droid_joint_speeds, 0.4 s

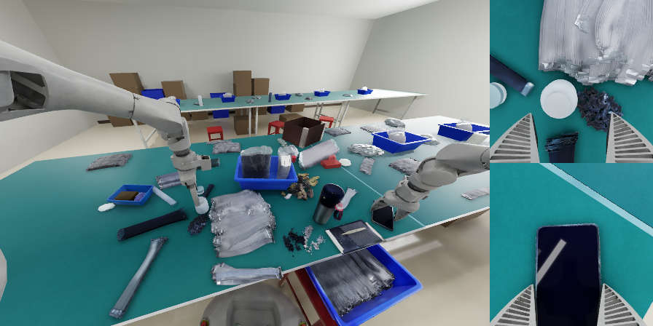R joints 53 -64 -148 -50 145 -45 -15, 491 -656 17, 18 -15 -97, -64 -77 0, 78. L joints -74 45 140 -103 -65 54 -38, 495 272 131, 0 0 -100, -92 -39 0, 91. Base. Camera 52 26 628, 82 2 -57, 2 -100 -1

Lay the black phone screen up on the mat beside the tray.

[0.04, -0.01, 0.00, -0.01, 0.00, 0.00, -0.01, 0.17, 0.14, -0.08, -0.02, 0.19, 0.02, -0.08, -0.01, 0.24, 0.000, 0.000, 0.000]
